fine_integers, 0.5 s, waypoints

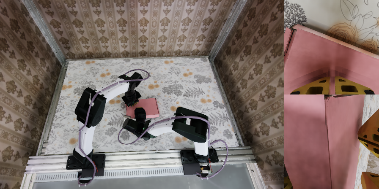R 257 12 39, 83 3 -55, 55 1 84, 55. L 325 44 48, 0 -14 -99, 51 -85 12, 0. Camera -146 25 935, 52 -3 -86, -5 -100 1
25717,1234,3885,16074,16536,9026,5548,32450,4387,4774,29013,7932,-545,0

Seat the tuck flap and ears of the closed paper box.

24234,984,3727,15994,16756,8853,5608,32365,4376,2237,29157,7962,-756,0
